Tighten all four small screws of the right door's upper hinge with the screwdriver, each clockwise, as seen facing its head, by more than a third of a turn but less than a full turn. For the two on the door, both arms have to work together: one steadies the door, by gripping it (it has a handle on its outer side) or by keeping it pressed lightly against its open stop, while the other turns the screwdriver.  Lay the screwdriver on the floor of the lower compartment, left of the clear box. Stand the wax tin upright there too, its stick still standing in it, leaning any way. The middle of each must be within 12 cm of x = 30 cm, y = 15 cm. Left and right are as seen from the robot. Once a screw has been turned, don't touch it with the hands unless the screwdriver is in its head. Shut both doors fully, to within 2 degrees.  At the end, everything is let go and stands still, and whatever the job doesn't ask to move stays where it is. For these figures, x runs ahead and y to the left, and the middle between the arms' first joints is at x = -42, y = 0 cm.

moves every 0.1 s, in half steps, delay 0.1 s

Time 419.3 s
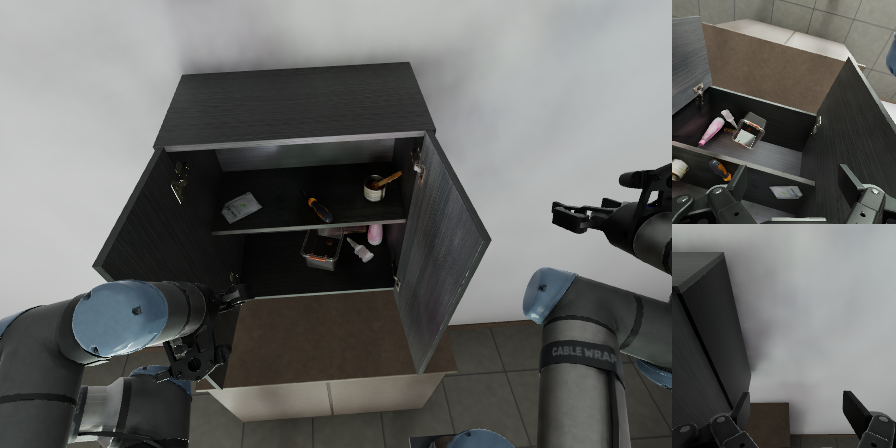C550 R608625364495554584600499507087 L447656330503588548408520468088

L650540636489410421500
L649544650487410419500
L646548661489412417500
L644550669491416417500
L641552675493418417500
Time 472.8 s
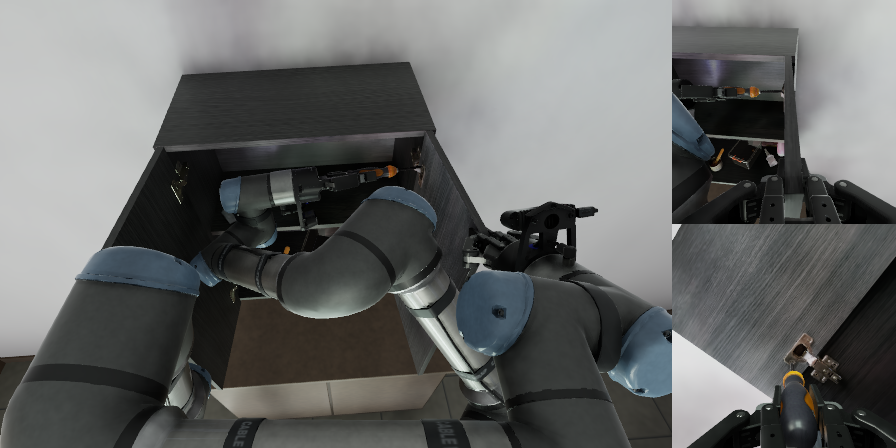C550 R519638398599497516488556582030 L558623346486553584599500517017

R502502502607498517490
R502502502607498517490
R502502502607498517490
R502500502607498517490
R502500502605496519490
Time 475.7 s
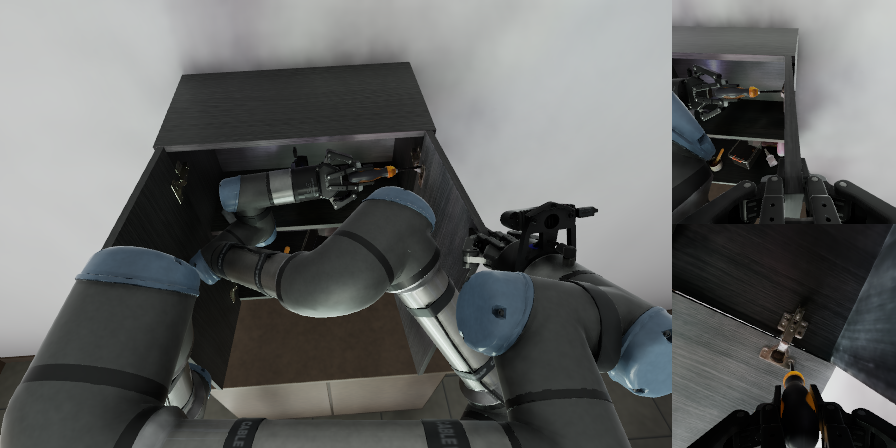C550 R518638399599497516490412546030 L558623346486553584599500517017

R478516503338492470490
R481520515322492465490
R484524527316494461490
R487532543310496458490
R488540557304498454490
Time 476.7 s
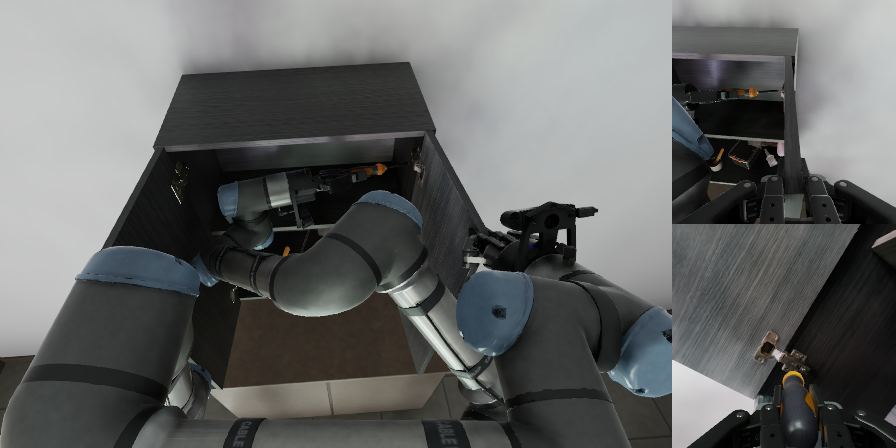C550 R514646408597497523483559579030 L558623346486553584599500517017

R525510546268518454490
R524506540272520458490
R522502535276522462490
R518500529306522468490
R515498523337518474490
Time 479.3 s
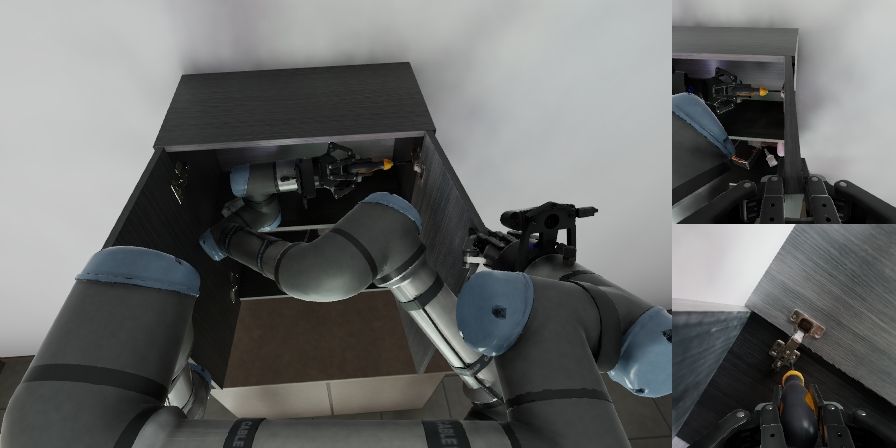C550 R519648416599498512509583445031 L558623346486553584599500517017

R506498500570498508490
R504500500585498511490
R502500500591498512490
R502500500595498512490
R500500500597498512490
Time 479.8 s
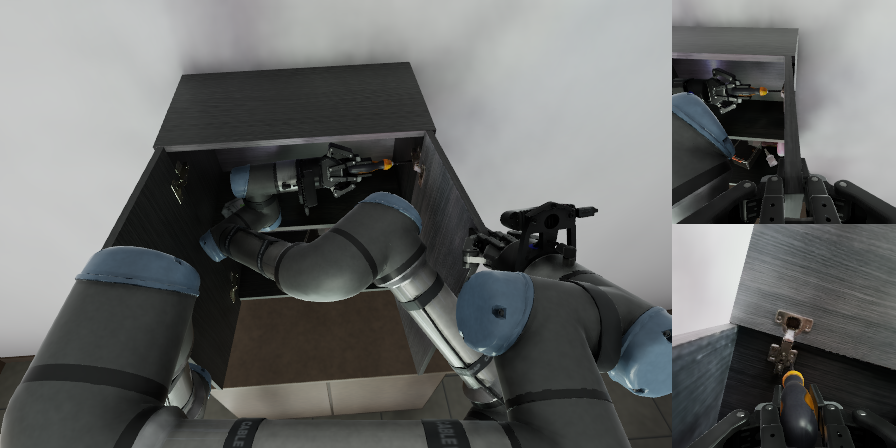C550 R519648416599498513505597477031 L558623346486553584599500517017

R500500500597498512490
R500500500599498512490
R500502500599498512490
R500502500599498512490
R502502500597498512490
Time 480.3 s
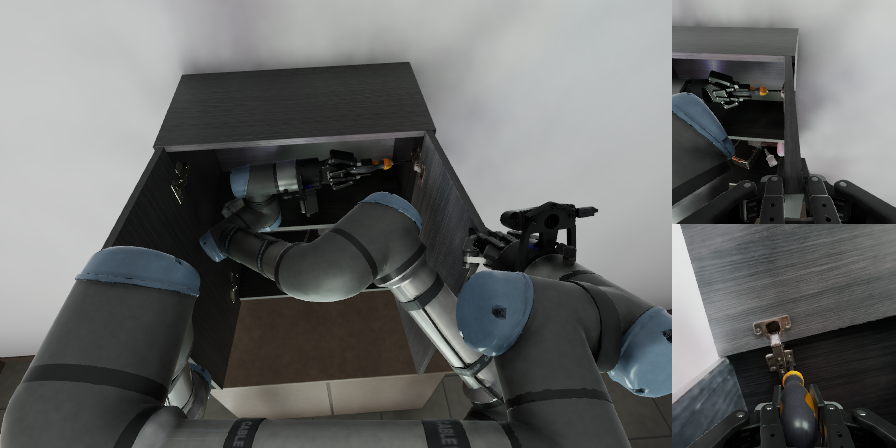C550 R519648416599498513499596528031 L558623346486553584599500517017

R502502500597498512490
R502502500597498512490
R504502502597498512490
R504502502597498512490
R504502502599498512490
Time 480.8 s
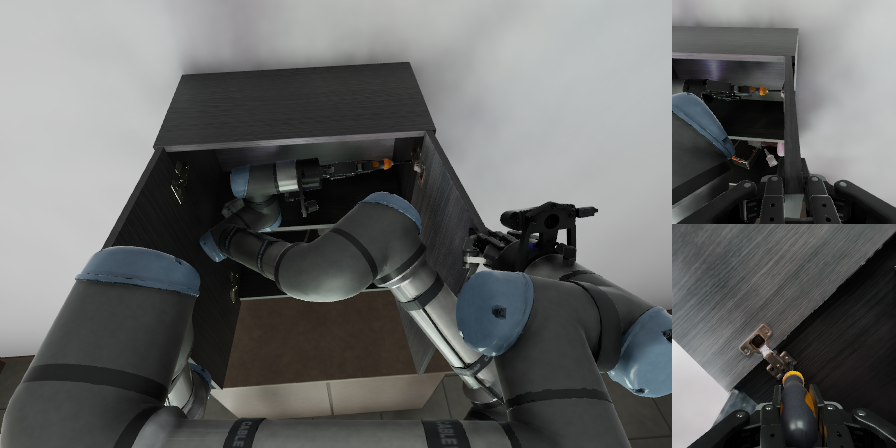C550 R519648416599498513492569572030 L558623346486553584599500517017

R504504502599498512490
R504504502599498512490
R504504504597500512490
R504502504597500512490
R504502504597500512490
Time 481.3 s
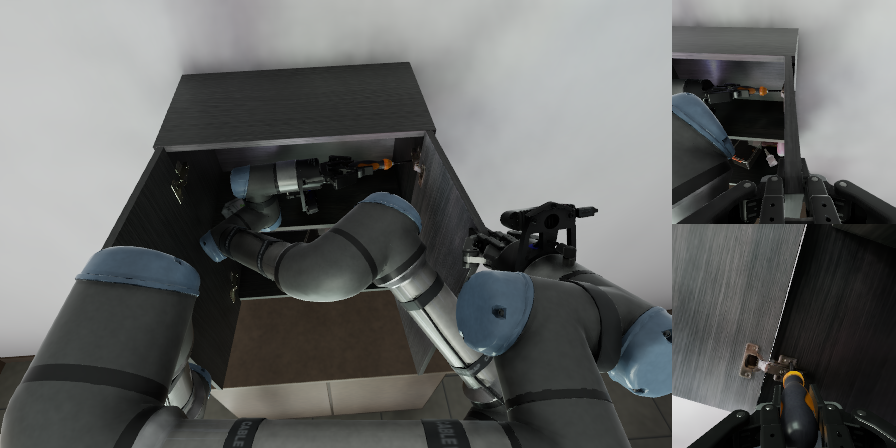C550 R519648416599498513488523597030 L558623346486553584599500517017

R504500504597498512490
R506500504597498512490
R506500504575498511490
R506500504552500507490
R506500504528500504490
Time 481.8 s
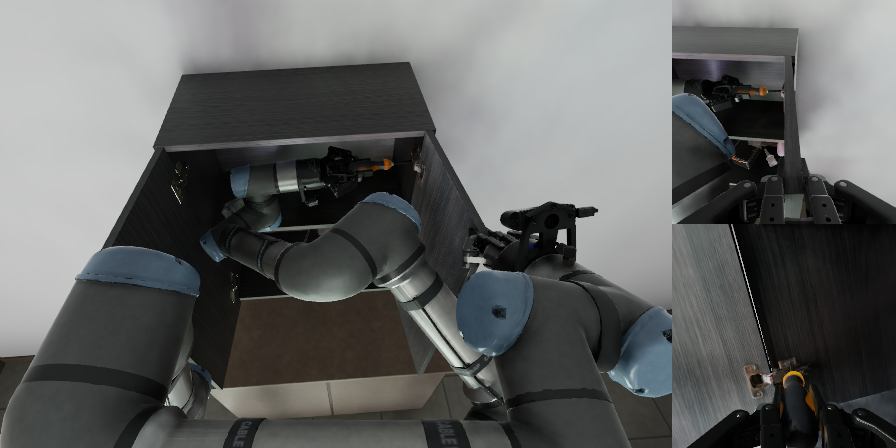C550 R519648416599498513487474596030 L558623346486553584599500517017

R506500502514500503490
R504500502
R504500502
R504500502
R504500502
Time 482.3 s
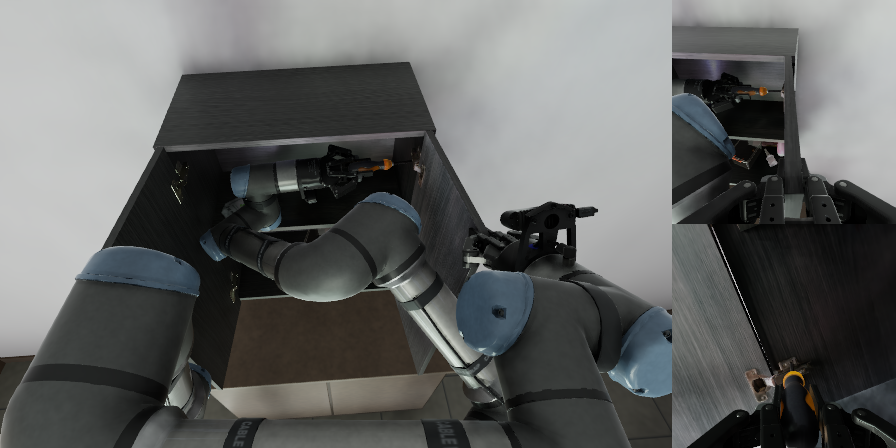C550 R519648416599498513488465593031 L558623346486553584599500517017

R504500502
R504500502
R504500502
R504500502
R498500502
R492500502
R488500497458500493490
R483500491417500489490
R485502477377500484490
R488502465351500481490
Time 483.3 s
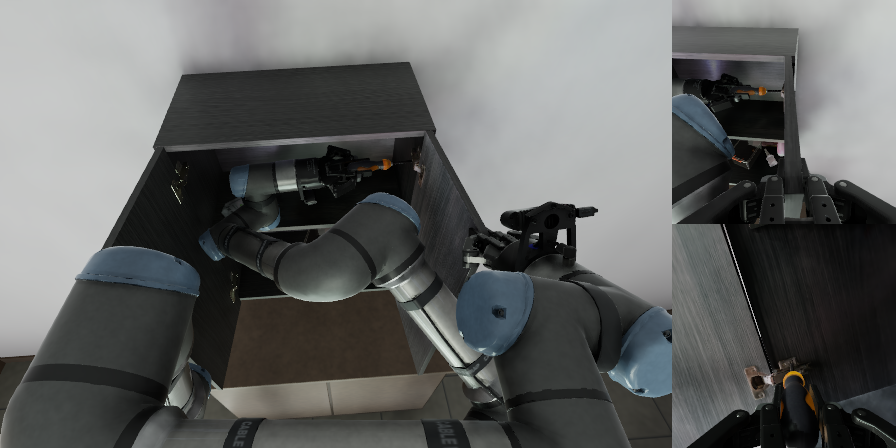C550 R518648416599498513487478597030 L558623346486553584599500517017

R495504446339500478490
R500502432333500478490
R505502424331500478490
R505502420329500477490
R505500426327500475490
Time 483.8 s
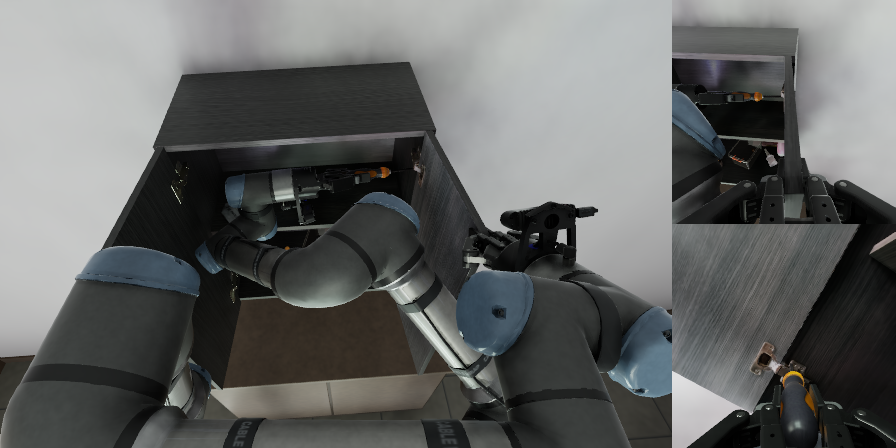C550 R517649408599499514489557582030 L558623346486553584599500517017

R504498434327498475490
R503496450325498475490
R502496462323498473490
R503494476333498474490
R505494486341498476490
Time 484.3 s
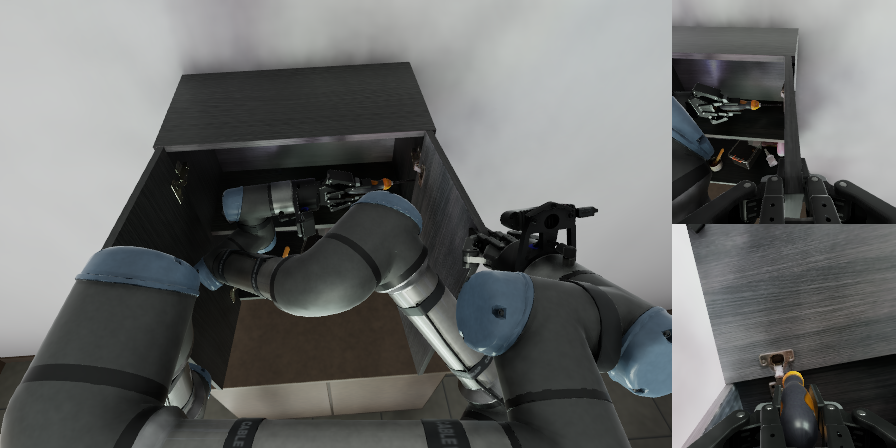C550 R518649399599499515499600509030 L558623346486553584599500517017

R506494492371498480490
R506496496401498484490
R504496498436498490490
R502498500462500494490
R500498500480500497490
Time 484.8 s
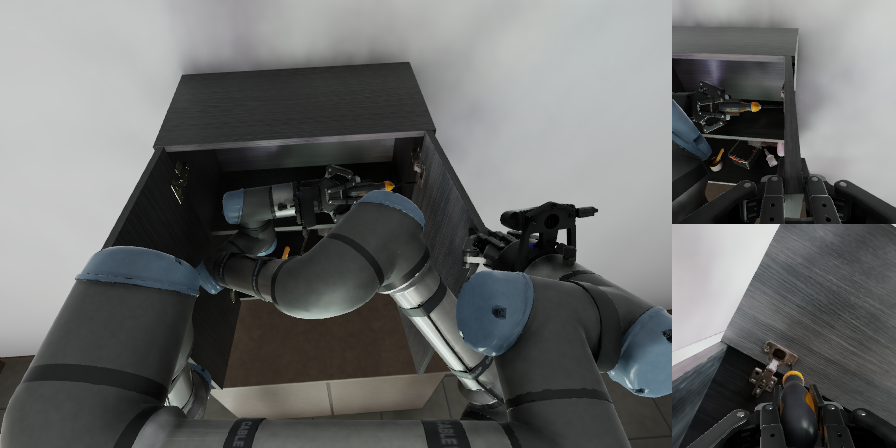C550 R519649398599500516509586449031 L558623346486553584599500517017

R500498500490500497490
hold
hold
hold
R492498500 L502502500500500500532
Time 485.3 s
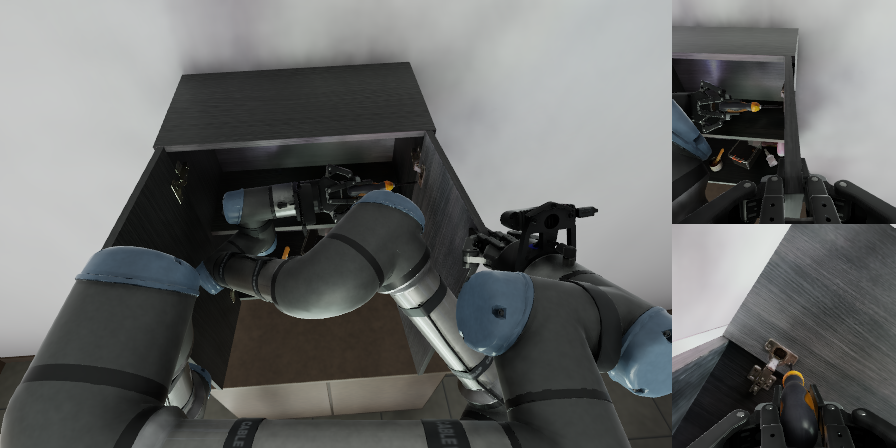C550 R519649398599499517510582444031 L558623346486553584599500517017

R484498499 L502502500500500500532
R473514488462488492490 L502498500500500500532
R463528478427478485490 L500494500500500500532
R460554469387468473490 L502468500516500503521
R458572463362460463490 L502444500532502506507
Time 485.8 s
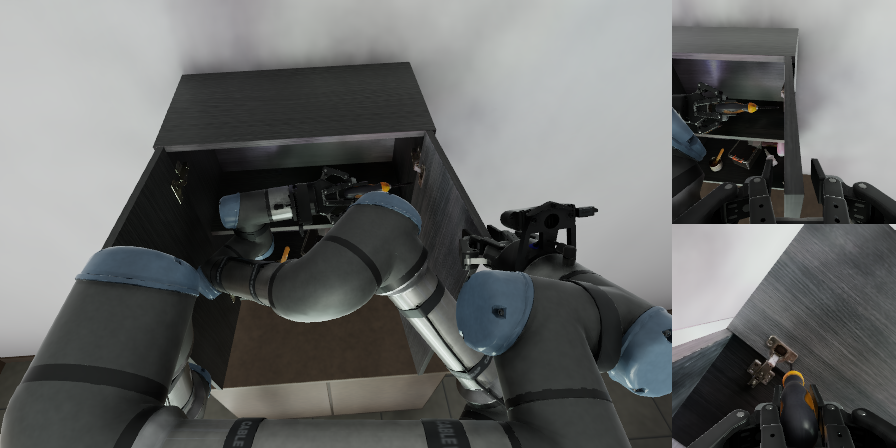C550 R516650397598499520515573433031 L558622346486553584599500517045

R465614480386464461490 L502422500546504509500
R470652496418466463490 L504410500556506509500
R468682498452468469490 L459428519544514507500
R462704496472468474490 L413450541532524504500
R449710483483466479490 L368470560518530501494
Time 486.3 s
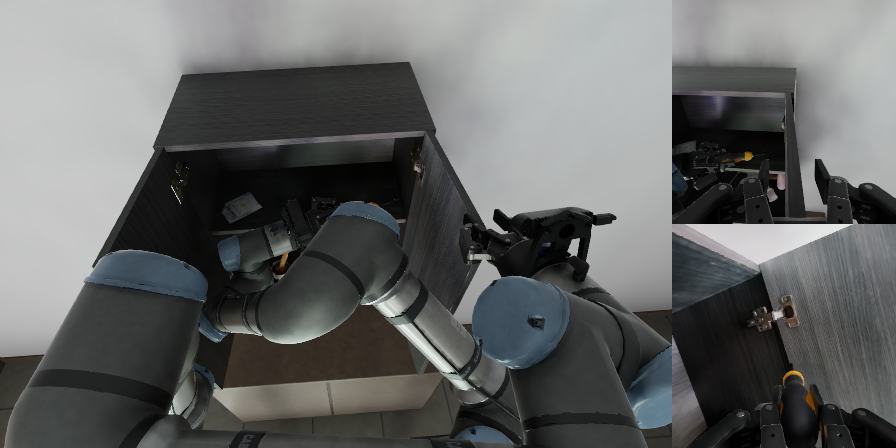C550 R510668394592497539538526411031 L556612347486533593599500515048

R440712472489462481490 L337484572508534500494
R449660475493470488490 L362492560504526500494
R440658472495464488490 L354496563502526500490
R455610479497474492490 L387498547500520500500
R439624476497466492490 L370498554500522500500
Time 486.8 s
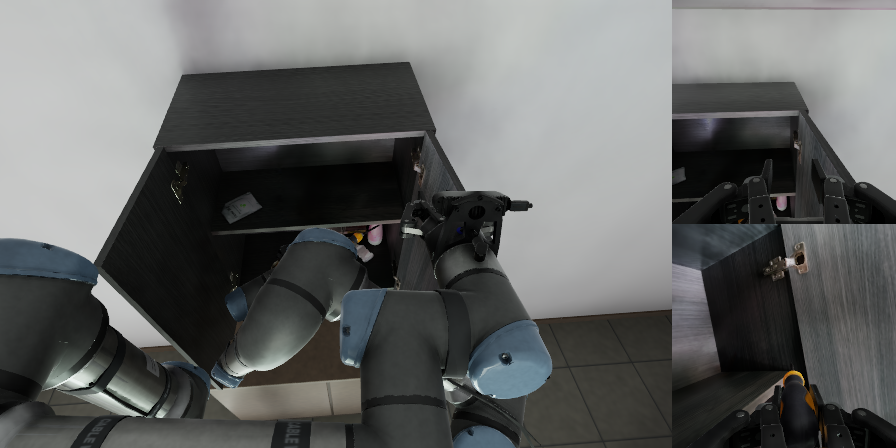C550 R502695391583492554555516418031 L537609356500529596600500500042

R419636485493454490490 L356498561500526500495
R394654491489442489490 L335498570500530500500
R369658512485430489490 L317498575500534500500
R352658527481422489490 L307496574500536500500
R337646548479418491490 L299494568500536500493
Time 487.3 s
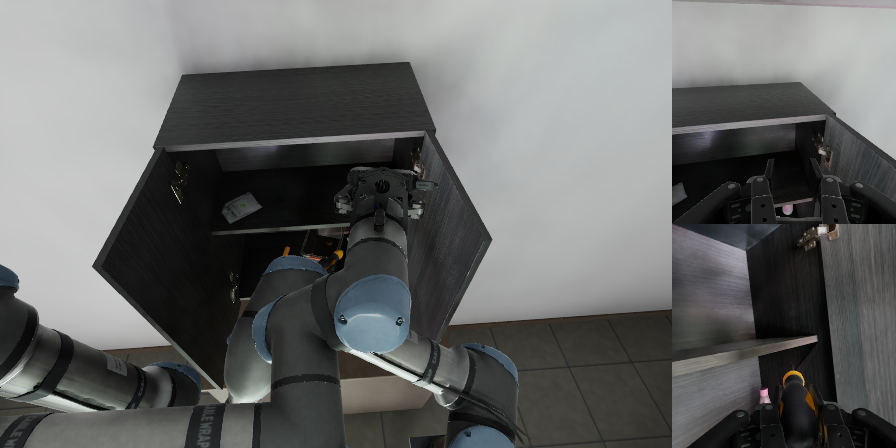C550 R489716390567491574575509434031 L515609366513530594599500486037

R326636563474416492490 L296494557502536500493
R317624575472416494490 L293492543502536500489
R313614583470418496490 L292492531502534500490
R310608586468418498490 L291492513502532500492
R312610591464420498490 L290492499502532500493
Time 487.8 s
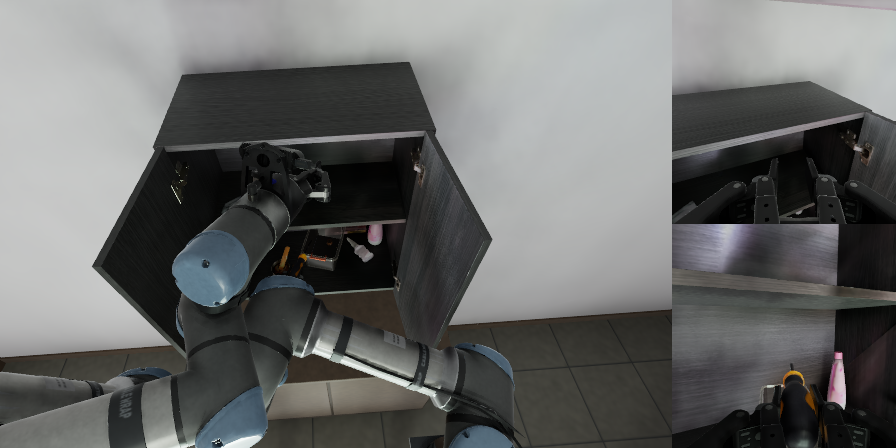C550 R463735400529500596596499471031 L484609375530531590595500469029

R318620589460420500490 L291492481502528500493
R322624585458420499490 L292492465502526500493
R337642576456420501490 L295492445502524500492
R351656569454422501490 L300492429502522500492
R390648553466442502490 L305494412502520500491
